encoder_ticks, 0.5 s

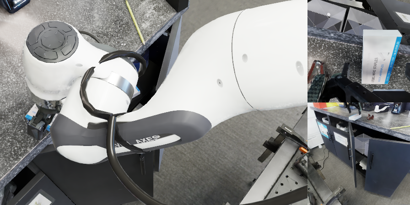R joints 14 51 7 -77 -13 147 11, 768 271 38, 29 8 -95, -28 96 -1, 85. Camera 364 362 719, 33 -35 -88, -73 -68 0
2207,2632,2130,1171,1900,3716,2172,85

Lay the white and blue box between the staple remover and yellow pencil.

2218,2677,2118,1212,1902,3737,2191,85
